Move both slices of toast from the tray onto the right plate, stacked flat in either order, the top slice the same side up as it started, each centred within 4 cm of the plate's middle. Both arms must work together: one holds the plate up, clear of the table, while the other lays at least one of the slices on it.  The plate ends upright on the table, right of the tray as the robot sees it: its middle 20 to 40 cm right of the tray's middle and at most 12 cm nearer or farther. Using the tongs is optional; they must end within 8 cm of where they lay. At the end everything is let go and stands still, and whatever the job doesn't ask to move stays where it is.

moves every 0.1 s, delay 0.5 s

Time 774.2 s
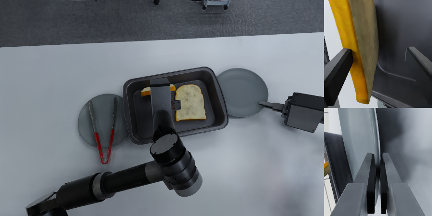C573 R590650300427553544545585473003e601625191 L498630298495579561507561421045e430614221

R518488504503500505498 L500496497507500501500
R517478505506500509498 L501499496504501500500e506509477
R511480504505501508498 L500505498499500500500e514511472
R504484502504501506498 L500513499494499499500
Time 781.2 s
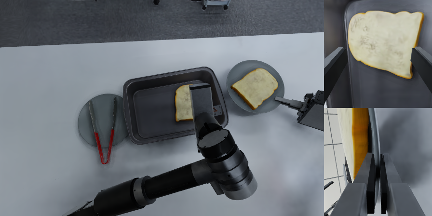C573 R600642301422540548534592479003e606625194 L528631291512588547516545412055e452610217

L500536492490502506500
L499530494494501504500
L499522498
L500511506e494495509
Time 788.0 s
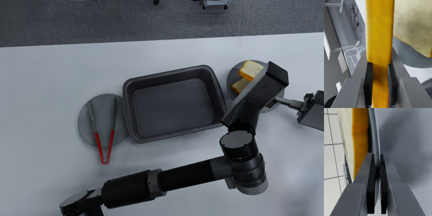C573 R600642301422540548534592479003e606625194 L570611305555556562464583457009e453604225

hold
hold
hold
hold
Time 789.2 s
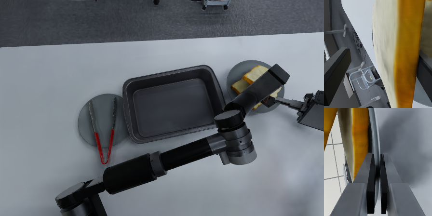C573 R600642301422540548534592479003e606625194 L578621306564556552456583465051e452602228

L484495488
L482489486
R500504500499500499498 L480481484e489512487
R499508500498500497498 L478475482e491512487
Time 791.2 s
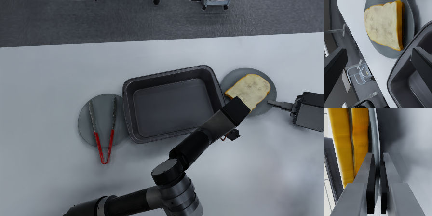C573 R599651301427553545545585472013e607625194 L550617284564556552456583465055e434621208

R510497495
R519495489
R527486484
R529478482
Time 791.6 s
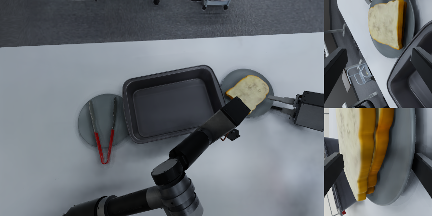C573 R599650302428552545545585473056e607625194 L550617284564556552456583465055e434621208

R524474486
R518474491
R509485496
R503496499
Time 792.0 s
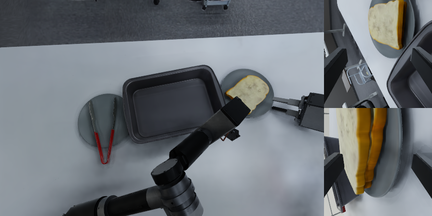C573 R603648299427552545545585473056e609625193 L550617284564556552456583465055e434621208

hold
hold
hold
hold
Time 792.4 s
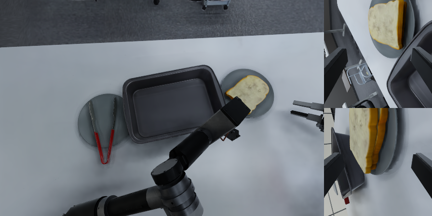C573 R612639293428553544545585472056e614626193 L550617284564556552456583465055e434621208

hold
hold
hold
hold
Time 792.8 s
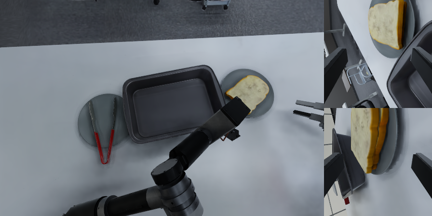C573 R613638293428553545545585472056e615626193 L550617284564556552456583465055e434621208

hold
hold
hold
hold
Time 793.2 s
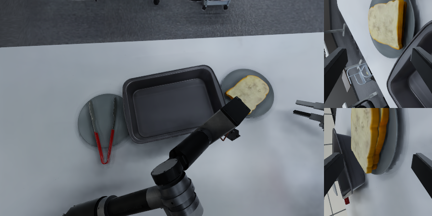C573 R613638293428553545545585472056e615626193 L550617284564556552456583465055e434621208

hold
hold
hold
hold
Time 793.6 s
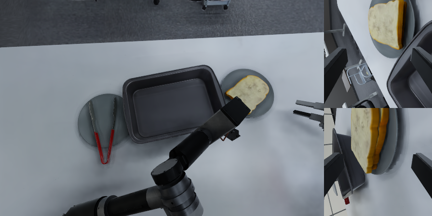C573 R613638293428553545545585472056e615626193 L550617284564556552456583465055e434621208

done
